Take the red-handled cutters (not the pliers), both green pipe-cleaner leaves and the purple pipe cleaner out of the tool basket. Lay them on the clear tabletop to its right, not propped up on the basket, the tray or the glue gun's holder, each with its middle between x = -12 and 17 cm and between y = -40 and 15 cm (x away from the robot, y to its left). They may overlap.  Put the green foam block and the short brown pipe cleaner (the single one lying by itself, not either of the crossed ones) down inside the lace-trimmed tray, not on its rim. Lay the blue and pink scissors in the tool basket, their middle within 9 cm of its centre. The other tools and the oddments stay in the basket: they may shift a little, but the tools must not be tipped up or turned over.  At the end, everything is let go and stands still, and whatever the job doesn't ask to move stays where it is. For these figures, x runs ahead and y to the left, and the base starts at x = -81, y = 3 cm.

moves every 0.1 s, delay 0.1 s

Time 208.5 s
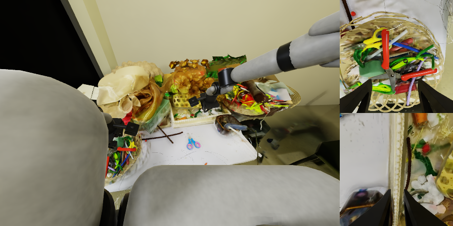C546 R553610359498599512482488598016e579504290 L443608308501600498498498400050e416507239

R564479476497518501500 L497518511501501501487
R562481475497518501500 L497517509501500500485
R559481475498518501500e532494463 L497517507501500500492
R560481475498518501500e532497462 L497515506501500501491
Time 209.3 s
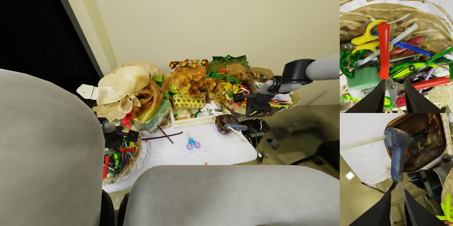C546 R603598338500600502533498594016e599498263 L439621312498600499498499400024e414514248

R548484480498515500500e516504472 L503507503
R536489485499511501500 L502507500
R527495485498508500500 L500506500
R515496493499504500500 L500504501
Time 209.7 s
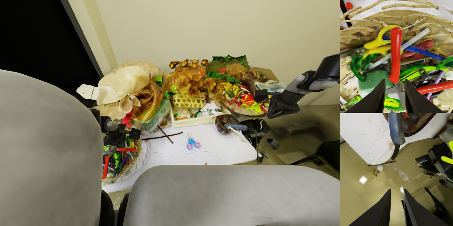C546 R615594333499600500545501589016e603499256 L441622312499600500497500400024e414515250

R506497497 L500502501
R504497499
R503496499
R503496499
R503497499
R503498499
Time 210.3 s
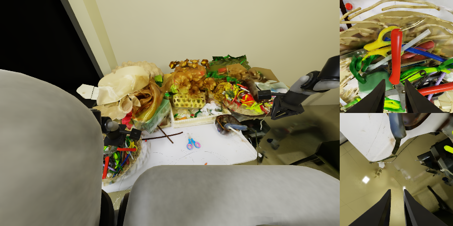C546 R616594332499600499546501589016e603499256 L441623313499600500497500400024e414515250

R502498500
R501498500
hold
hold
hold
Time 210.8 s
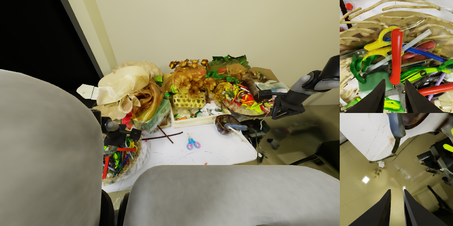C546 R616594332499600499546501589016e603499256 L441623313499600500497500400024e414516251

hold
L499509499
L498519498
L499523497
L501522497
L501517498
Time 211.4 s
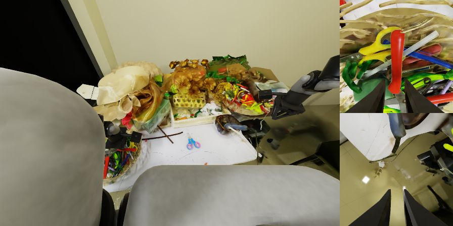C546 R616594332499600499546501589016e603499256 L440630313500600500497500400024e413519254

L500514499
L499507499499501500476
L500502499500501500476
L499499500500500500486
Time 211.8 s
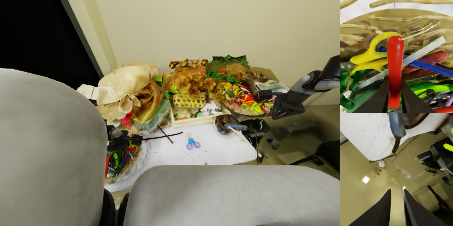C546 R616594332499600499546501589016e603499256 L440634312500600500497500400015e413521256

L500499500500500500486
L500499500500500500486
L500489500
L500479500
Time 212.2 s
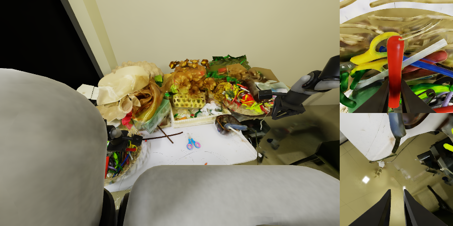C546 R616594332499600499546501589016e603499256 L440634312500600500497500400015e413520255

L500466500
L500459500
L500465501
L499474500
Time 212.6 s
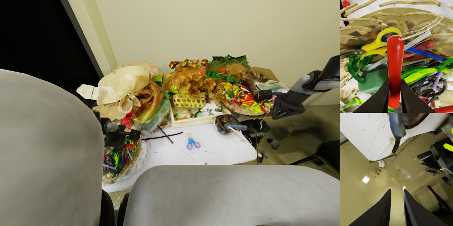C546 R616594332499600499546501589016e603499256 L439621312499600500497500400015e414515249

L501487498
L501493500
L502498499
L502498499
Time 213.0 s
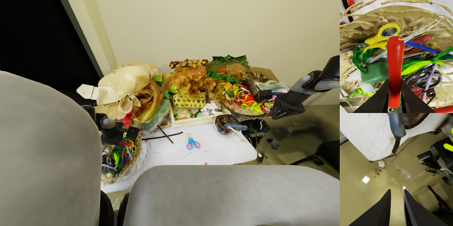C546 R616594332499600499546501589016e603499256 L439618312499600499497499400014e414512247

L502498500
L502498500
L502498500
L502498500
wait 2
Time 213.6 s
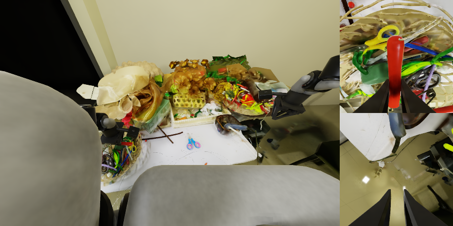C546 R616594332499600499546501589016e603499256 L440617312499600499497499400014e414512247

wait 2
L511500498500501500490
L522500496
L541500493500503500490
L556502490500504500490
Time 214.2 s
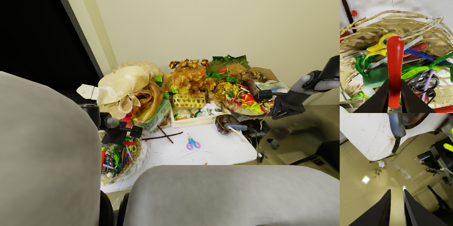C546 R616594332499600499546501589016e603499256 L447617310499600499497499400014e414514250

L566501489500505499490
L566501491501505500490
L566502490501505500490e514520554
L568503488500506499490e521524560
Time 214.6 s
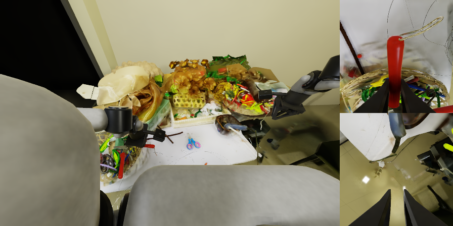C546 R616594332499600499546501589016e603499256 L474617306499600499492499400014e417522265

L567500494501508500490
L568499500502508499490
L571502497499511498490
L569503501500513499490e554519551
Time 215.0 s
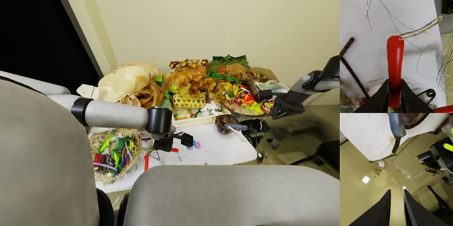C546 R616594332499600499546501589016e603499256 L500617304500600499481499402014e430533288

L561515507501513500490e556513542
L557524512502514499490
L536541507501510500490
L519550501501506500490
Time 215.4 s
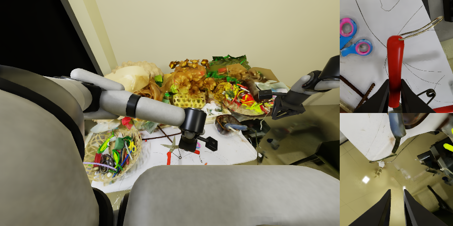C546 R616594332499600499546501589016e603499256 L521626309500600500466500406014e448541301

L506547497
L504536499
L504524501
L503518502
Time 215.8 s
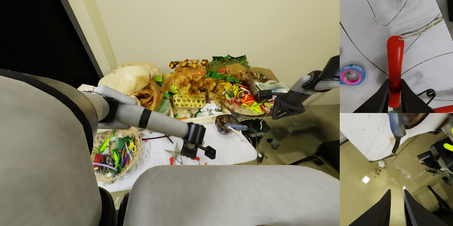C546 R616594332499600499546501589016e603499256 L522642308499600499465498406014e452550302

L502510500501501500514
L502504501501500500513
L502501501501501499511
L500502501
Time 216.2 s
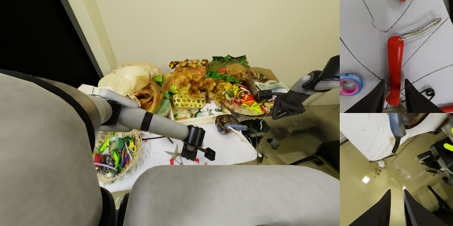C546 R616594332499600499546501589016e603499256 L523643307500600498464498407025e453552302

L501502501
L501501502
L500501502
hold
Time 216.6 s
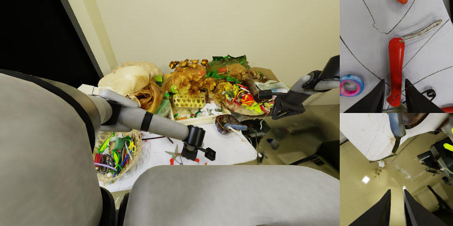C546 R616594332499600499546501589016e603499256 L523643308500600499464499407025e453552302

hold
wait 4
L500487500
L500475500
L499453499
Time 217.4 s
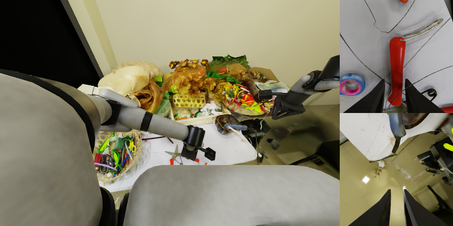C546 R616594332499600499546501589016e603499256 L523638307501600500463500407025e451547302

L497438500
L479440497500498501500
L460451492500496502500
L439474486499494503500
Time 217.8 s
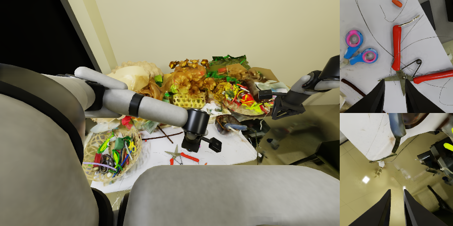C546 R616594332499600499546501589016e603499256 L517617307502600501464501407025e443534297

L433489486499493502500e452455452
L429498484499493501500e456453441
L432494489501493500500
L433494488502494500500
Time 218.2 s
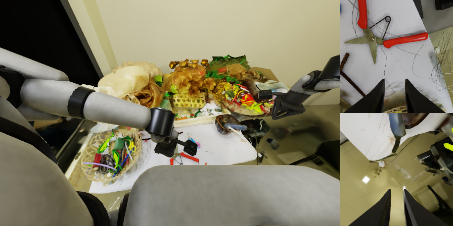C546 R616594332499600499546501589016e603499256 L490616299501600498471499404025e427517276

L433494488501494501500
L433494486501493501496
L433494489501493501500
L430495489501493501500
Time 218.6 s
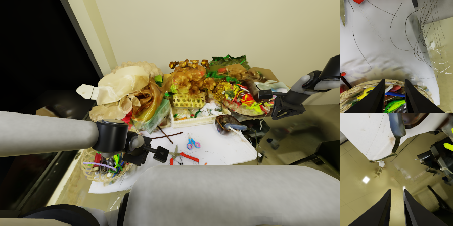C546 R616594332499600499546501589016e603499256 L464615291501600498477498403022e420508244

L432495489502494501500
L441502488501494501500
L450509490501494500500
L472517493500497500500
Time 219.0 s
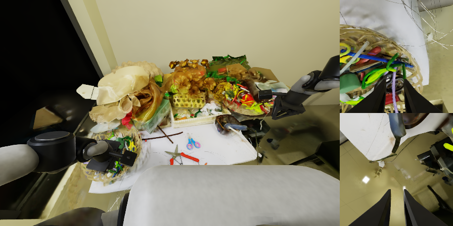C546 R616594332499600499546501589016e603499256 L439617287500600500483500401022e421508223

L489521497
L500513498
L502504498
hold
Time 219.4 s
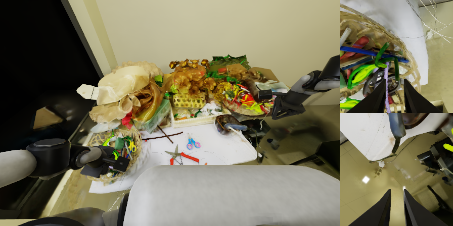C546 R616594332499600499546501589016e603499256 L436622286499600500483500401022e421508226

hold
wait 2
L499509500
L497520498
L497522497
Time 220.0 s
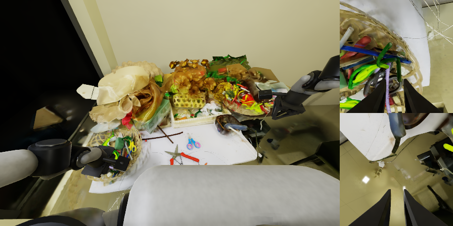C546 R616594332499600499546501589016e603499256 L435627286500600501484501401022e420508230

L500517498
L500508500499500500478
L500502500499500500478e497504500
L499499502500500500492e498503496
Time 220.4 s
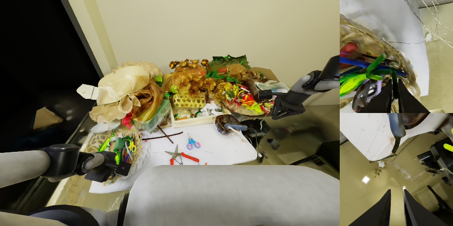C546 R616594332499600499546501589016e603499256 L435630287500600501485501401005e419508235

L500502494498500500495
L500502494498500500495
L500500499499500500495
L501490497
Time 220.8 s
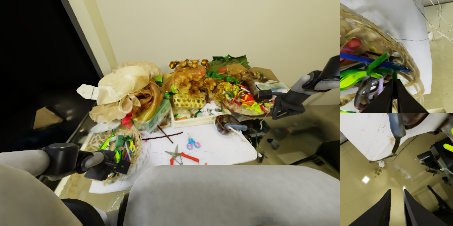C546 R616594332499600499546501589016e603499255 L435630285500600499485499401005e419509233

L502481497
L501467500
L500459500
L500464502
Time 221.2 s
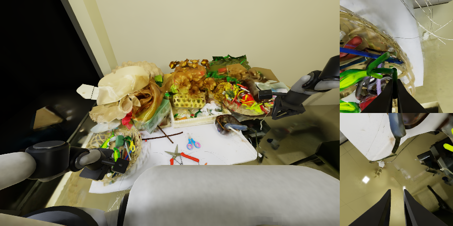C546 R616594332499600499546501589016e603499256 L436619283500600497485497401005e421508222

L499473502e511497473
L498485503e506494491
L500499494
L501504492
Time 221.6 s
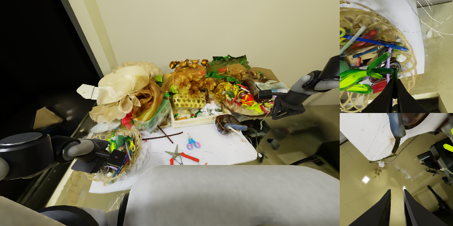C546 R616594332499600499546501589016e603499255 L436612285500600500485500401005e425508213

hold
hold
hold
hold
hold
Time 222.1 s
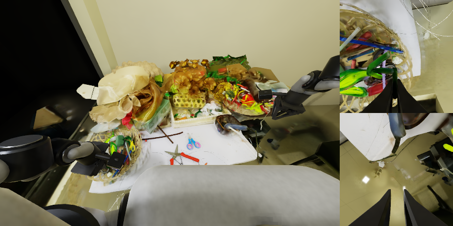C546 R616594332499600499546501589016e603499255 L436612284500600500485500401005e425508213

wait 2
L513500501502503497495
L527500502503506494495
L549500504505510490495
L564499505507514487495
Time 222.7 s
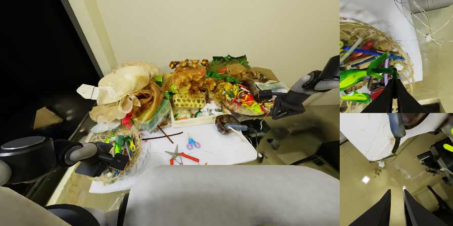C546 R616594332499600499546501589016e603499255 L445612285507600503479504402005e424508215

L571506504509516486495
L568513505509515487495
L552532502506511490495
L537548502504508493495
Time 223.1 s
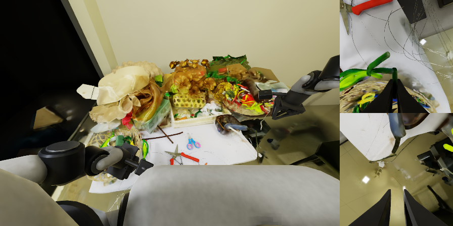C546 R616594332499600499546501589016e603499255 L472617288527596512462522410005e419510230

L518550496500504497495
L509541496e491532545
L503527500e494525523
L500522496
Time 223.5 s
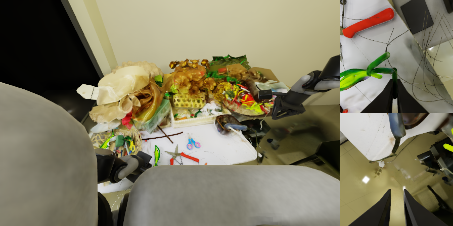C546 R616594332499600499546501589016e603499255 L476635286529595511459523412005e415519252

L500512496499499500514
L501503502501500500513
L501500503501500500510
L500499503
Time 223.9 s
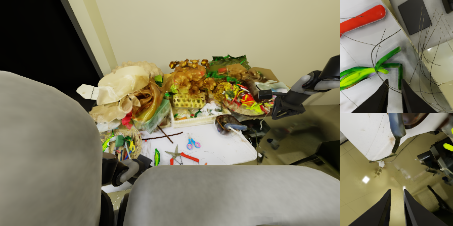C546 R616594332499600499546501589016e603499256 L476637285529595510459522412016e414522254

L500499502
L500500502
L500500502
hold
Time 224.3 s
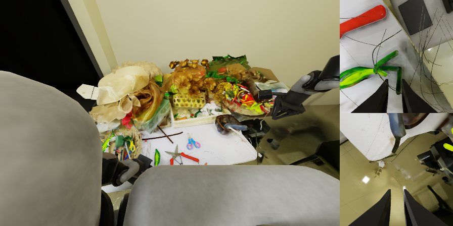C546 R616594332499600499546501589016e603499256 L476637286529595510459522412016e414521254

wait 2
L499488501
L499476501
L488459502499498501500
L479450501498496502500
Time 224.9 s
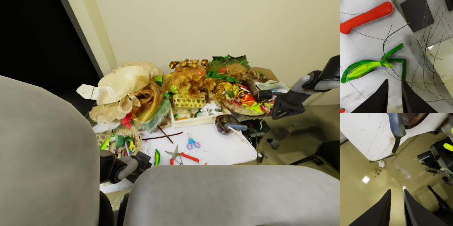C546 R616594332499600499546501589016e603499255 L475629286529595510459521411016e416516246

L455462509498493505500
L441479511496491506500
L432492511494490508500
L434495509494490508500
